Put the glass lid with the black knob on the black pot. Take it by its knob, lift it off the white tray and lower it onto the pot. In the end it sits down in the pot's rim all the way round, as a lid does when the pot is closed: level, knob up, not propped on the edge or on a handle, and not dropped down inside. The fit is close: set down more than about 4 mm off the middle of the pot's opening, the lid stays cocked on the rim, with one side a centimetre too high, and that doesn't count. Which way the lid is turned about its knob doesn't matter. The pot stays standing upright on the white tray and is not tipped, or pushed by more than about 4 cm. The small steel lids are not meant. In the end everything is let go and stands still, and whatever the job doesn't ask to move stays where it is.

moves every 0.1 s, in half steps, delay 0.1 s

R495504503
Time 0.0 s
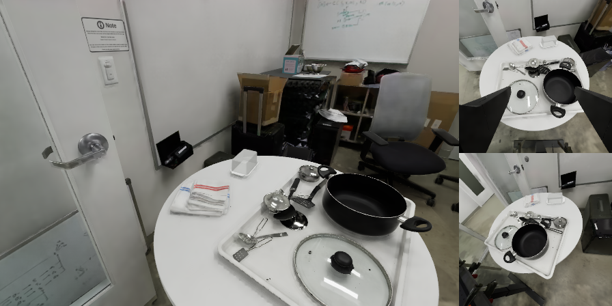C528 R618532347446566553571501571087

R483516513498498499500
R462534522497496497500
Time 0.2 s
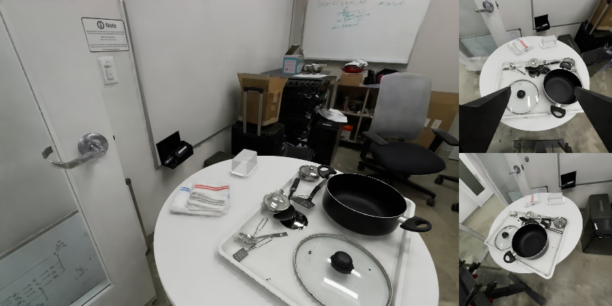C528 R617533347446566552570501571087

R442554531494496493500
R427574537494494491500
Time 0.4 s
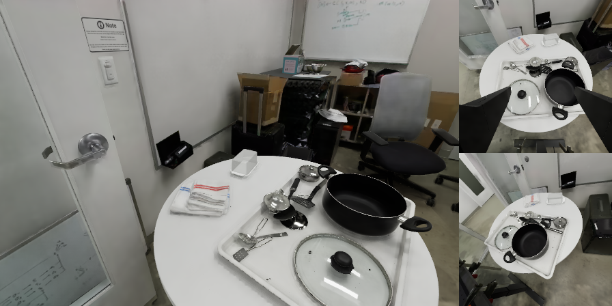C528 R611538350446568550569501573087

R417594539491492490500
R412612536491490490500
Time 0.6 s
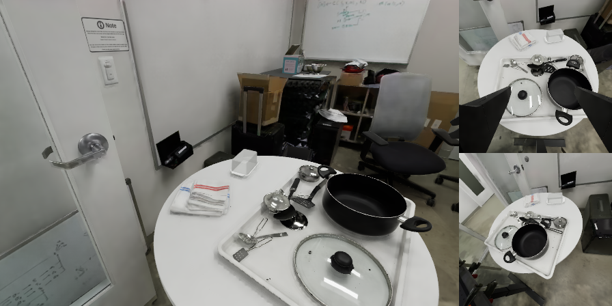C528 R603547354448572546567501574087

R409630531491490490500
R411646522491490490500
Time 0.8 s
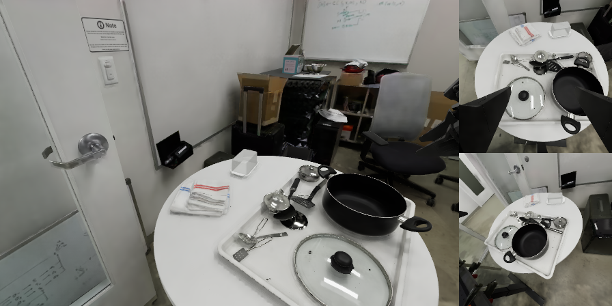C528 R594560357449575542565501576087

R418660510491490488500
R428666500491490488500
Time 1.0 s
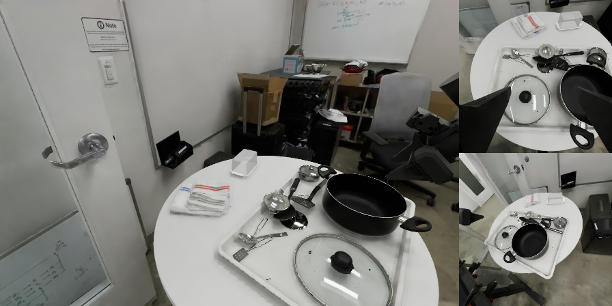C528 R586577358451578538562501579087

R440666492491490488500
R452660483491492490500
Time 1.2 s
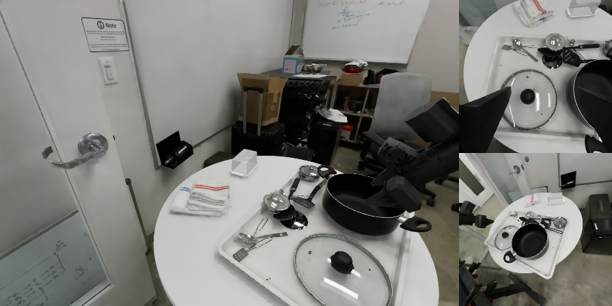C528 R580594356453582533559501581087

R466648480493492489500
R480632476494492491500
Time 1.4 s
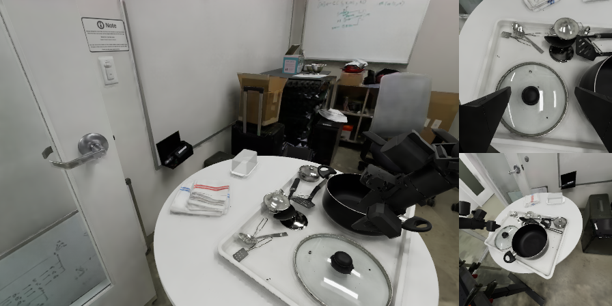C528 R577609354455584529556501583087

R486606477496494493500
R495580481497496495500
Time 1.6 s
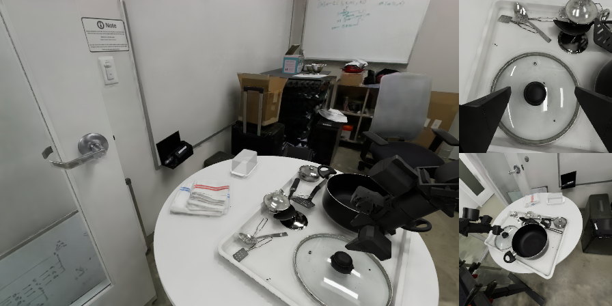C528 R576623351457587526554501584087

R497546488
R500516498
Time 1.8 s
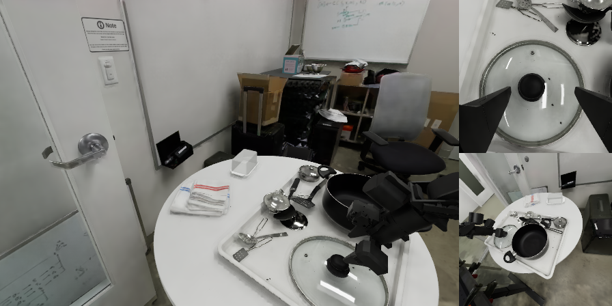C528 R575626349458587526554501584087

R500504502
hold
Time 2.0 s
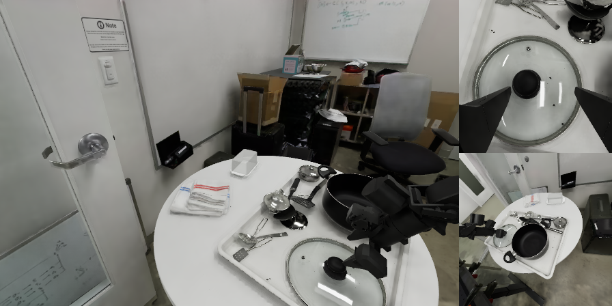C528 R575627350458587526554501584087

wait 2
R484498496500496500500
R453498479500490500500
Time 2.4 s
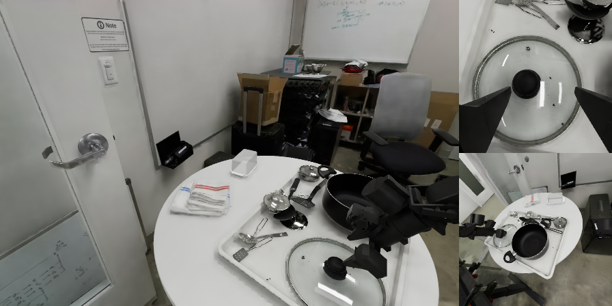C528 R575627350458587526553501585087

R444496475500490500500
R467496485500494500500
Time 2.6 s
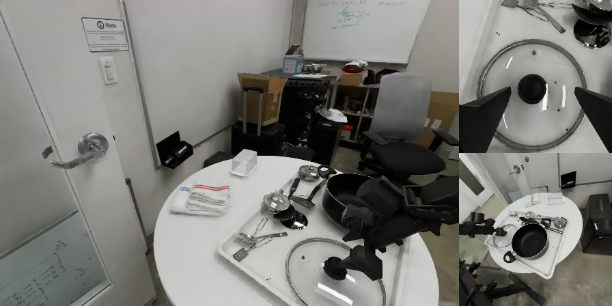C528 R568626346456587524549501587087

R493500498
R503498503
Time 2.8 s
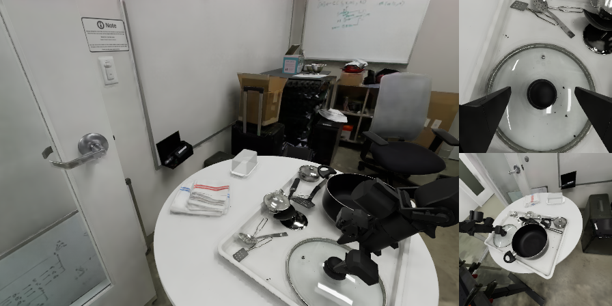C528 R568626346456587523549501587087

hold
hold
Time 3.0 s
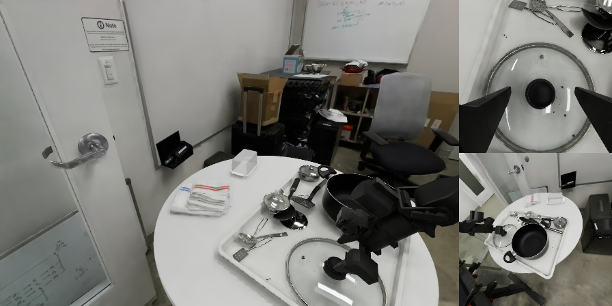C528 R568626346457587523549501587087

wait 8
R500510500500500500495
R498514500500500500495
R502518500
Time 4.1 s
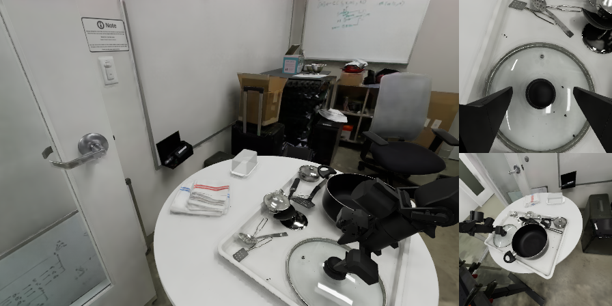C528 R568628346457587523549501587080

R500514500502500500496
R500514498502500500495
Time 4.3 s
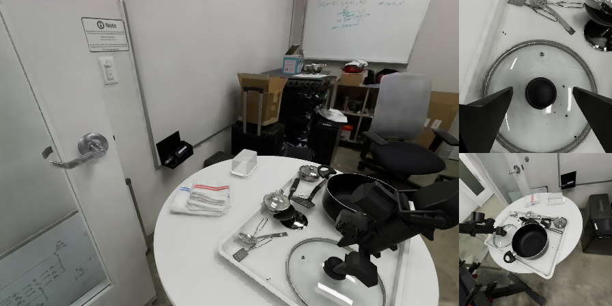C528 R568629346457587523549501587078

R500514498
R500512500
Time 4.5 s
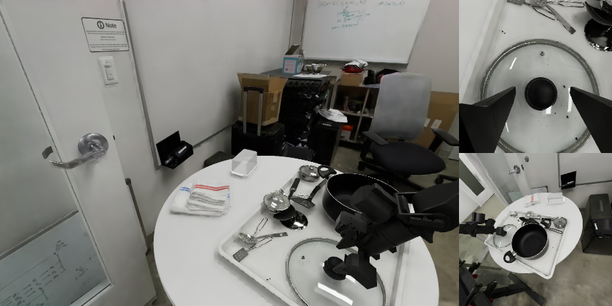C528 R568630346457587524549501587077

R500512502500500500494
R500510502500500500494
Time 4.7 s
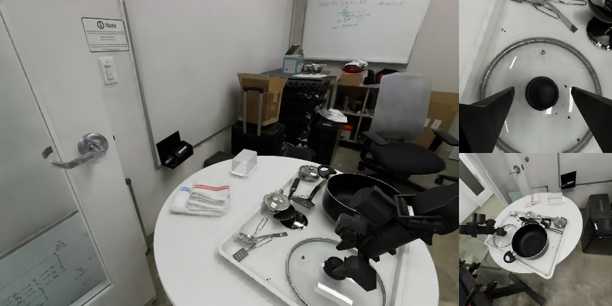C528 R568632346457587524549501587070

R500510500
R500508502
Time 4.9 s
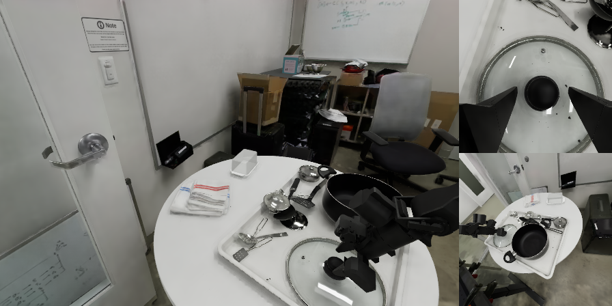C528 R568633346457587524549501587070

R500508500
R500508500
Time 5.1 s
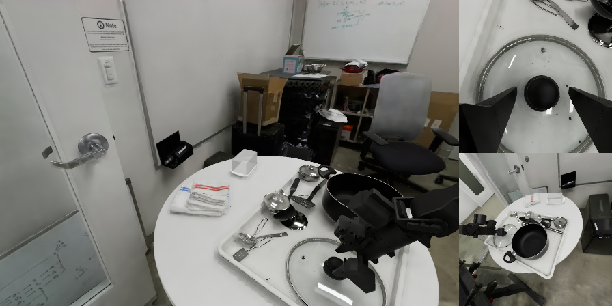C528 R568633346457587524549501587070

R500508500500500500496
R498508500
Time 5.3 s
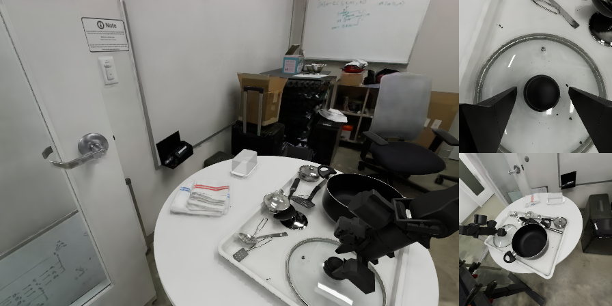C528 R568634346457587524549501587069

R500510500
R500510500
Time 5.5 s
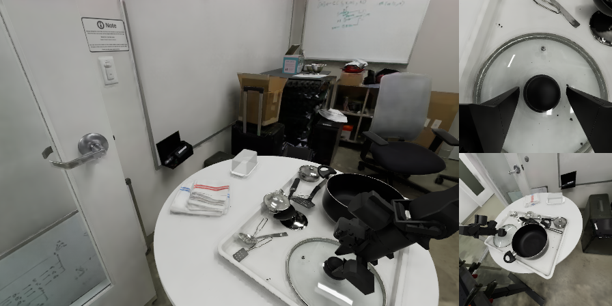C528 R568635346457587524549501587066

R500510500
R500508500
